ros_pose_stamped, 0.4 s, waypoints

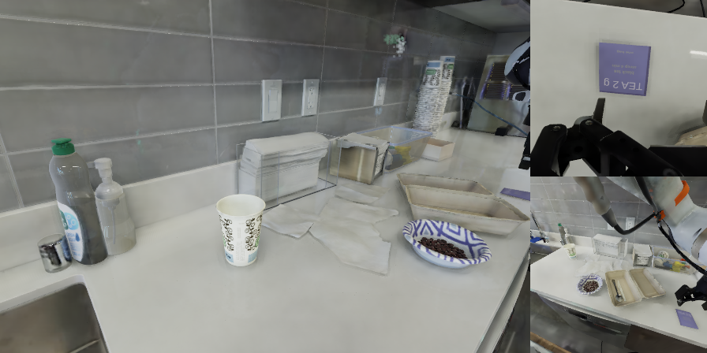R 347 -578 98, 2 -1 -100, -12 99 -1, 89. Camera 230 488 345, 72 -59 -36, -63 -78 2
pose: {position: {x: 0.3466, y: -0.5778, z: 0.0984}, orientation: {x: -0.060, y: 0.998, z: -0.006, w: 0.011}}
gripper: {position: 0.0886}

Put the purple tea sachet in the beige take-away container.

pose: {position: {x: 0.3454, y: -0.6030, z: 0.0929}, orientation: {x: -0.041, y: 0.999, z: 0.000, w: -0.001}}
gripper: {position: 0.0881}
